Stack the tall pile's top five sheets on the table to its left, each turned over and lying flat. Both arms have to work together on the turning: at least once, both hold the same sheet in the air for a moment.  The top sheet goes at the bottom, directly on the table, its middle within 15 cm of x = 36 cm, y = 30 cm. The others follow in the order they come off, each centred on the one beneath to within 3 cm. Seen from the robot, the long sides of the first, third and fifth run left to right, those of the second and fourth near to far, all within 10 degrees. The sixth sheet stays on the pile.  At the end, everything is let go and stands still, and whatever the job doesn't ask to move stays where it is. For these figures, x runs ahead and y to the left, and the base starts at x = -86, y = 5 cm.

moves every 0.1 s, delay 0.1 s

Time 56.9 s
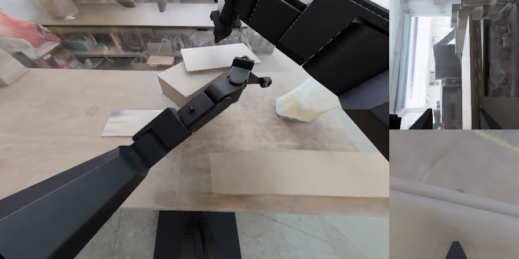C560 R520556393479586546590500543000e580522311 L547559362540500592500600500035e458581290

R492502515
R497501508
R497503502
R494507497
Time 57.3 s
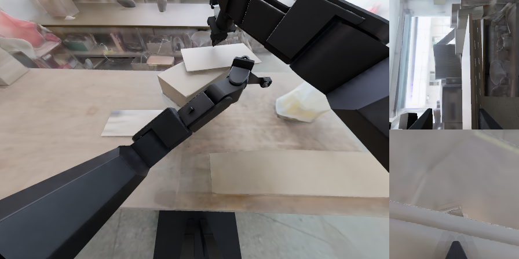C560 R519560398480587545591500541000e574522312 L547559362540500592500600500035e458581290

R495512496
R494515493
R497514493
R499514490
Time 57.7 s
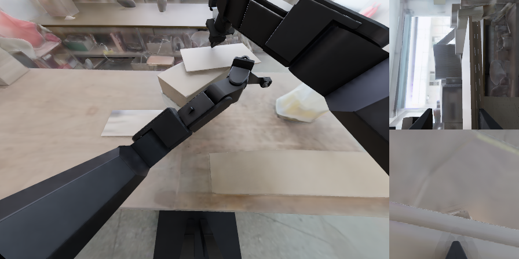C560 R517562397478586547591500542000e575524312 L547559362540500592500600500035e458581290

R501513487
R502513483
R502513482
R501513483
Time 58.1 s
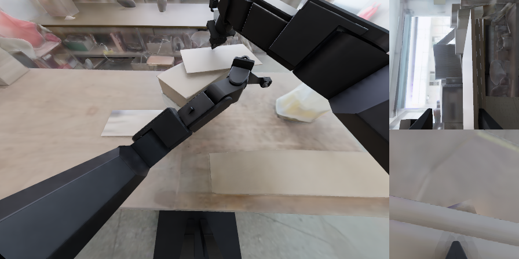C560 R518562393478585547591500541000e578525311 L547559362540500592500600500035e458581290

R501513485
R500506489
R500498493
R499485496
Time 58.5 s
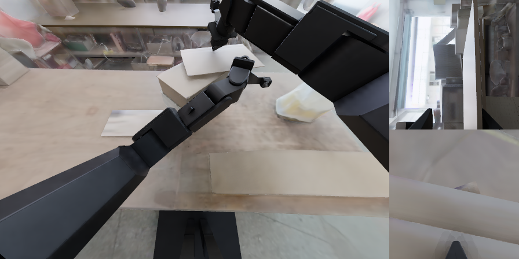C560 R518562390479586546591500542000e581526310 L547559362540500592500600500035e458581290

R500472499
R499474501
R498477504503500501500
R498486502
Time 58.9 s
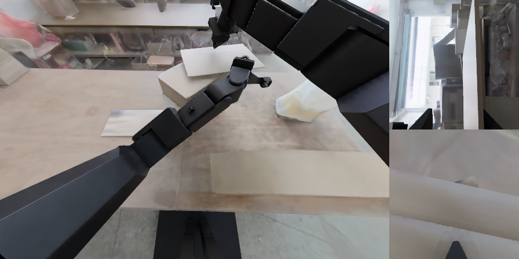C560 R519559389480588544591500542000e581524311 L547559362540500592500600500035e458581290

R498489501
R498489501
R498489501
R498489501
R498491501
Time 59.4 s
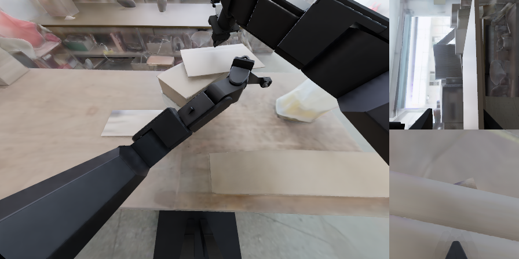C560 R519557389480587545591500542000e581523311 L547559362540500592500600500035e458581290

R498495500
R498498500
R498499500
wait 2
R503495499501500501500 L500499500500500500465
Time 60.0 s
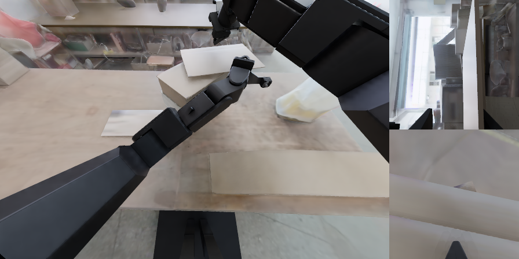C560 R519556390479587545591500542000e581522310 L547559362540500592500600500035e458581290

R507492498 L501499500500500500465
R518482496505500502500 L500499500500500500480
R530474495507500503500
R542464489510499505500 L500493498e494491508
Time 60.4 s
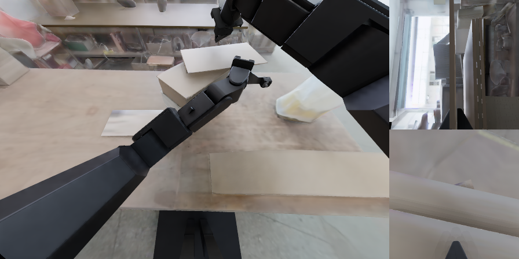C560 R521551388477585548590501543000e586522309 L546559362540500592500600500002e458581290

R545459485512498506500 L499488497e493488511
R548461476514495507500e559499465 L497469494
R547467469514492508500 L496457488
R550476462515490508500 L483442481503502497498
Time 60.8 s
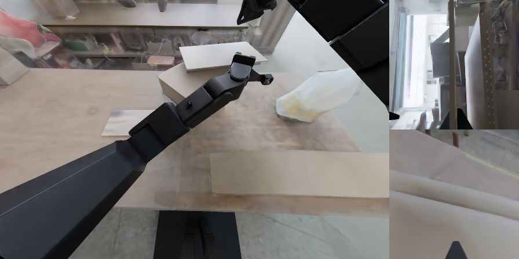C560 R539535382466572560588502548000e607521297 L545555361539503592498600498002e456577293

R549485460514489510500 L471436477503501497498
R549493459512489509500 L452444476504500497498e465488507
R549489462512490509500 L444453475504501496498e456491502
R542489468510492507500e530511452 L434468479504500498498
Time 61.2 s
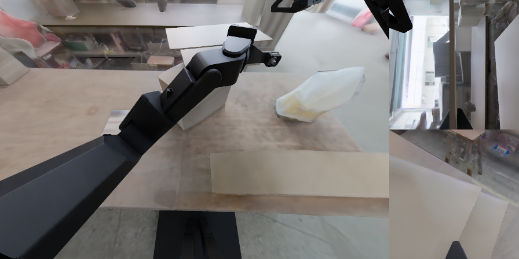C560 R557524367444551566577502564000e628525277 L532537353540503591500600497002e448573296

R537495475508494505500e521509461 L433475479502500495498
R522500483504496505500 L431485481499502488498
R518505492501499502500 L430495483496503481498
R510505497 L427505488491503476498
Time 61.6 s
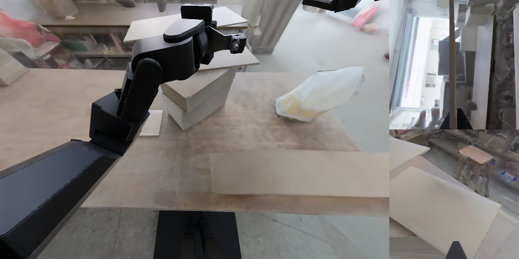C560 R568518356433537565569499572000e636527263 L503528346544499590515599494002e426577286

R507508501 L428505490489503472498
R506509502 L426508494486503469498
R506509502 L427511496484504468498
R506509502498502500500 L427516501481503469498
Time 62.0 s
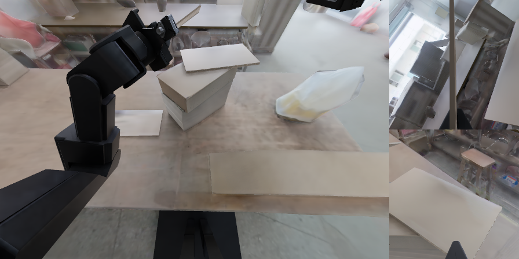C560 R568518356433537564569499572000e637527262 L480529341553494585550583475002e412586268

R506509502498502501500 L429521506478503470498
R505507501 L432526509476503472498
R503503501 L435528510474503472498
R502500501 L438531512472502474498
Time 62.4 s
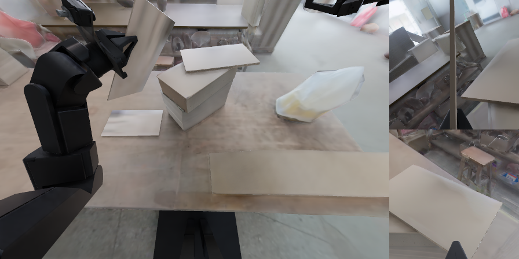C560 R569520356433537565570500572000e637527261 L456534340560493580575541447002e402588251

L440533512471503475498
L444535512469503476498
L445539514468501477498
L450541513467501479498
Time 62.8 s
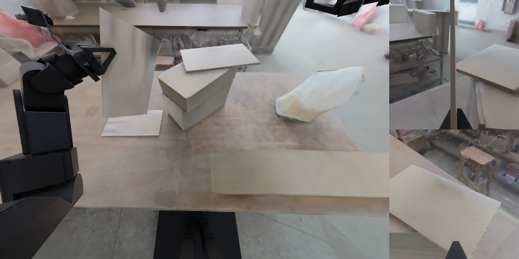C560 R570520356434537565570500571000e637527261 L435543343566500575574486434002e394584243

L452544513465500480498
L455548513465499481498
L460551513464499482498
L464558515463498484498
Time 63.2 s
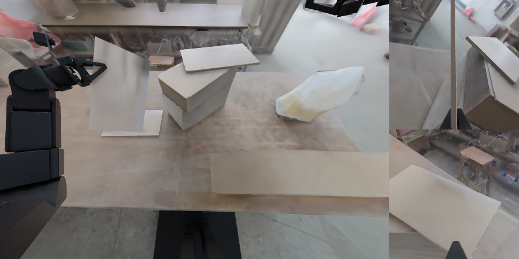C560 R570520356434537565570500571000e637528261 L418559346571515569560436452002e388579241

L466558517465496486498
L473563516472496489498
L478569514477496492498e501494517
L485574511483497494498e506499517
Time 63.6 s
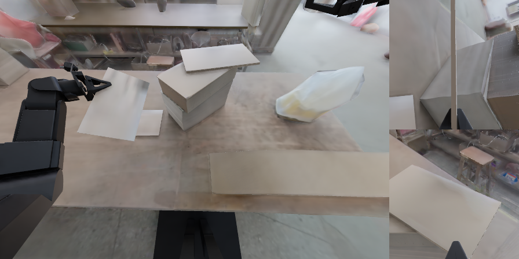C560 R570520356434537565570500571000e637528261 L406581352573531561547413488002e387576246

L492576508489498497498
L496569506493498498498
L501561503495499498498
L500542502496498498498
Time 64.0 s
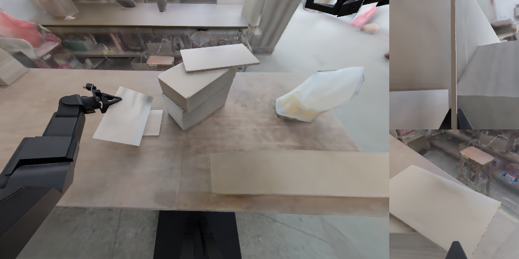C560 R570520356434537565570500571000e637528261 L403606355573535558545411497002e390577253

L500528501496498498498
L502515500
L504508501
L505505501
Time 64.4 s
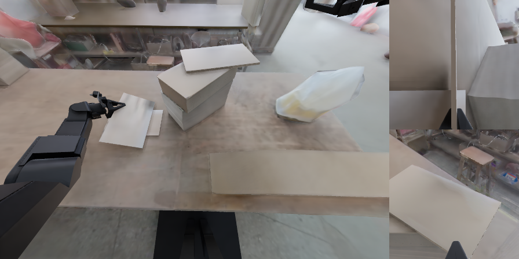C560 R570520356434537565570500571000e637528261 L402614355573535559543410500002e393577256

L506504501
L505504500
L504503500
L502502499
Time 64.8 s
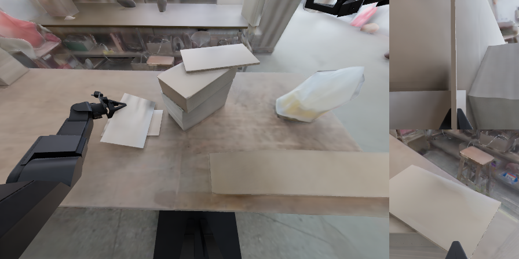C560 R570520356434537565570500571000e637528261 L403615355573535558543410500002e393578257

hold
hold
hold
L501502500500500501540
L501504500500500502540
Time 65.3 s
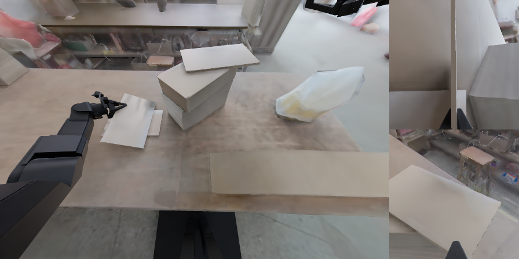C560 R570520356434537565570500571000e637528261 L403615355573536558544410500012e393578257

L501502499500500502540
L501502499500500502540
L499500499500500504531
L497500499500499506515
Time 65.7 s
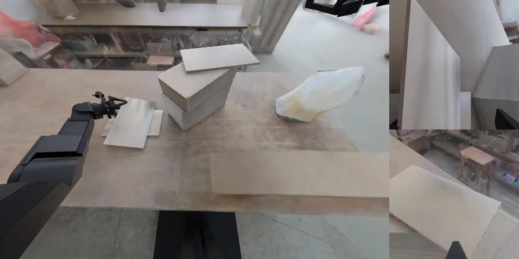C560 R570520356434537565570500571000e637528261 L403616356571538559547412501073e393578256

L488498498500496505500
L479498497500493503500
L469497497500491503500
L466496498500489502500
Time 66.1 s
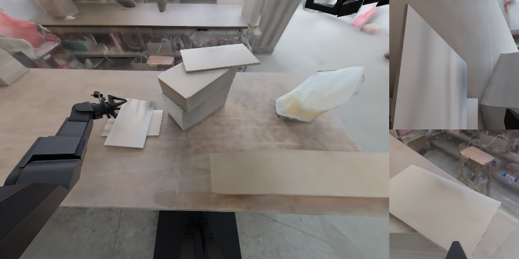C560 R570520356434537565570500571000e637528261 L400617357566541563550414504075e392578255

L477490496500493501500
L491484492
L502464490
L507447488503501501500
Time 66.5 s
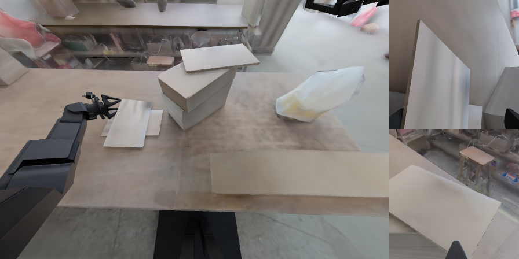C560 R570520356434537565570500571000e637528261 L394615356560543568550414511075e390577250

L517432481511505505500
L527427477517507508500
R498501502 L537433470521509510500
R496501503499500499500 L543437468524510511500
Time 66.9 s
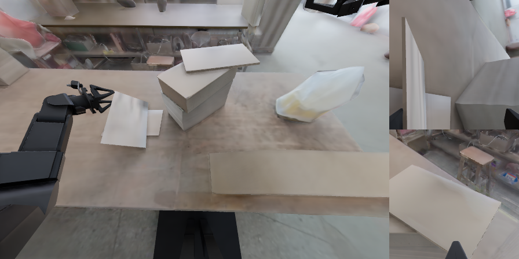C560 R570520356434537565570500571000e637528261 L401593349560538571555417498075e386577238

R490504508498501498500 L547443466525510513500
R484505512 L550446466526510515500
R471508516498499498500 L555451466527509516500
R468508520497500497500 L558454467528508516500
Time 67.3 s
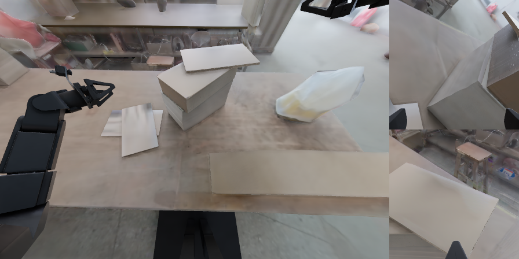C560 R568523359437540566572501569000e635528264 L419572338562524575568436465075e386579226

R463507523497501496500 L564459466528508516500
R461509526496502495500 L565462468528507517500
R457512527494501494500 L569465470528506518500
R457512527493502493500 L572469472528504520500
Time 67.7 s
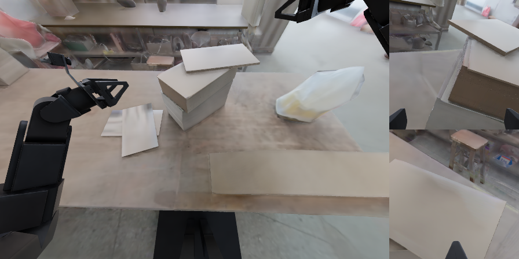C560 R557529368443549566576501565000e628530276 L441558328561511578578476443075e391584223

R459512528492504493500 L576470474527503520500
R459512527492504493500e460497541 L577468476528502521500
R459514527491505492500e456496540 L578471480528500522500
R457516526489505492500 L578476483526499523500e555526542
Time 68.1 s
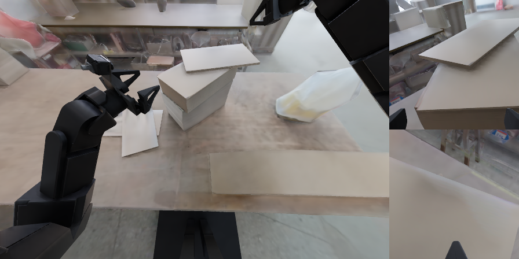C560 R544537379454563562581501559000e614530291 L468551322555503583579529446075e404594231

R459516525489505491500 L580481488523499524500
R462515526489507492500 L577484493522497525500
R464519524488507492500 L577490500518496526500
R465521523489506492500 L576497505516495527500
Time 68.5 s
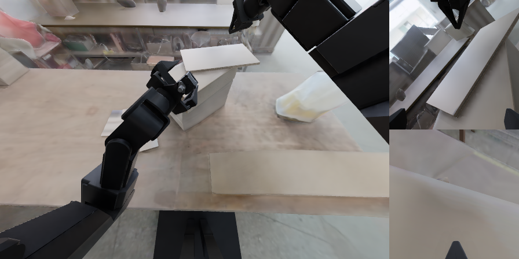C560 R530546387467578553586503550000e596527304 L497546321546497589561574471075e426601249

R470519520492505493500 L575505516513495528500
R475518517493505494500 L573515524509494530500
R482514513496503496500 L566518535507492528500
R484509511 L563521540505493525500
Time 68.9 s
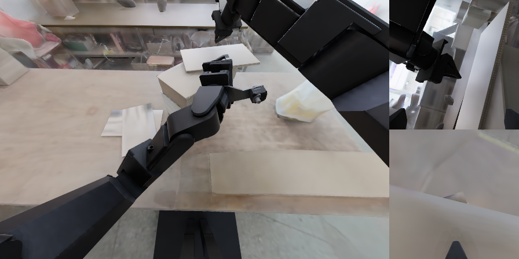C560 R520556394476586545590502544000e580525311 L524547328537495593527596494075e446597270

R489503507 L551527551503493520500
R491502504 L542530558501493515500e526468536
R491499502 L523529561499494510500e513470531
R491498501e492490502 L512525559498497507500
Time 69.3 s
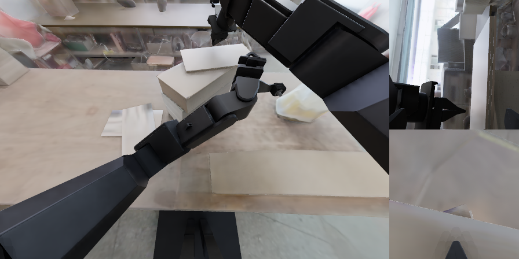C560 R518559396477587545591502542000e576525312 L544554346530497595505600502075e459586284

R491497500e493490502 L502520543498497504500
R494493501 L499514529498497502500
R495488502 L498506514e498491508
R495489502 L497500508e497492507
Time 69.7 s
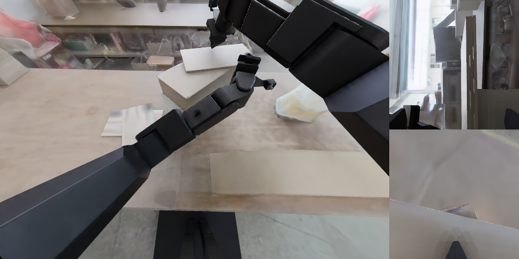C560 R517561396477587544590502543000e575524312 L547560360528500596500600500075e461580290

R494493501 L498498503
R495498500 L496502503
R498500500 L496503503
R500499500 L496503503
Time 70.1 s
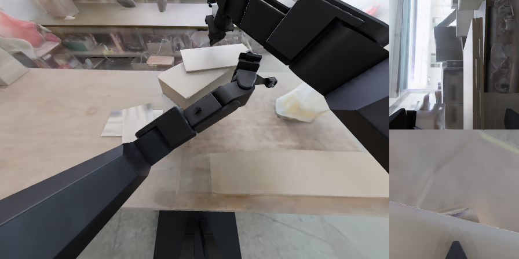C560 R516559396477587545590501544000e574523312 L547559361528499596501600501075e461579291

L496502503
L497501502
L498500501
hold
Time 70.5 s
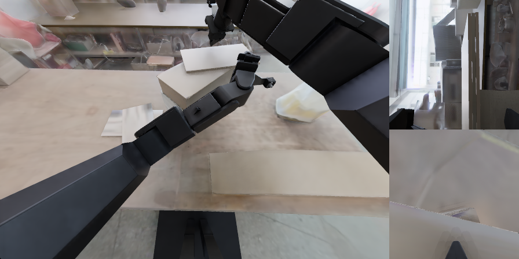C560 R516559396478587545590501544000e574523312 L546560361527500596500600500075e461579291

hold
hold
hold
L500496495500500500460
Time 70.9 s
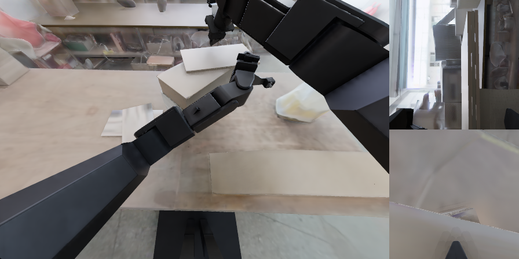C560 R516559396478587545590501544000e574523312 L546560361527500596500600500075e461579292

L500494490500500500460
L499486477500501499460
L498480465500502498460e493501500
L486472456501502497475e483502499
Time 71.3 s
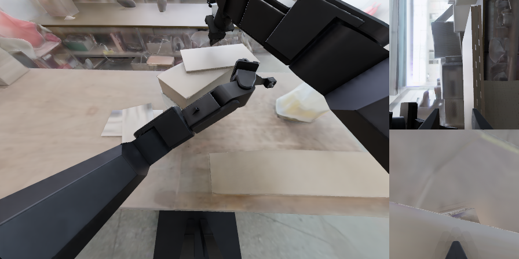C560 R516559396478587545590501544000e574523312 L545558357525502597499600499015e459579292

L474469454503502499494
L461466457502502496500
L455472460499502494500
L446478466496499489500
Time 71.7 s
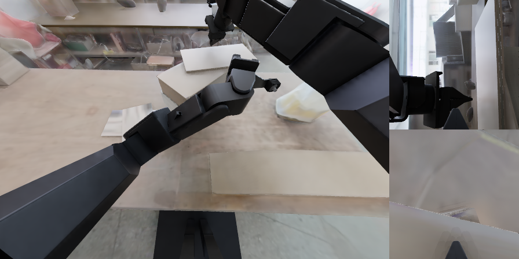C560 R516559396478587545590501544000e574523312 L533549342526502596499600498000e451581290

L443481469492497484500
L441488471489495480500
L439490473488493477500
L437499476486491476500
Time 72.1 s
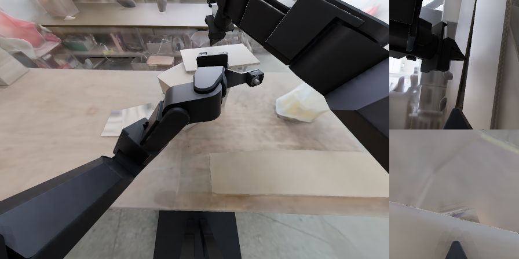C560 R516559396478587545590501544000e574523312 L509544330523514596525595481000e442590278

L437502478486489474500
L438511480485487473500e503531446
L438517481485485473500e505528444
L443525481484483471500
